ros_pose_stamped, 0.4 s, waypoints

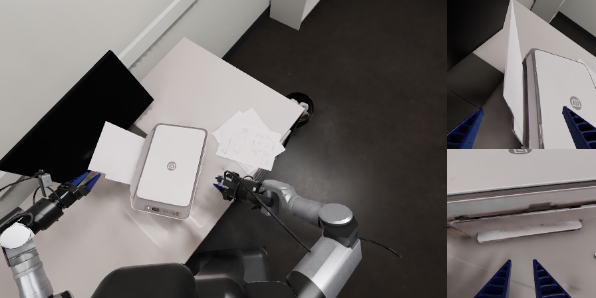R 374 -52 105, 38 82 -43, 91 -42 0, 26. L 428 409 303, 77 -44 -46, -26 -88 40, 90. Camera 204 -193 1062, 32 9 -95, -10 -99 -12
right_pose: {position: {x: 0.3739, y: -0.0523, z: 0.1053}, orientation: {x: -0.714, y: -0.455, z: -0.449, w: 0.287}}
right_gripper: {position: 0.0264}
left_pose: {position: {x: 0.4277, y: 0.4089, z: 0.3031}, orientation: {x: 0.853, y: -0.022, z: 0.459, w: 0.247}}
left_gripper: {position: 0.0900}

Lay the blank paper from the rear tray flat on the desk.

right_pose: {position: {x: 0.3739, y: -0.0524, z: 0.1052}, orientation: {x: -0.714, y: -0.455, z: -0.449, w: 0.286}}
right_gripper: {position: 0.0256}
left_pose: {position: {x: 0.4572, y: 0.3890, z: 0.2857}, orientation: {x: 0.854, y: -0.024, z: 0.458, w: 0.246}}
left_gripper: {position: 0.0310}
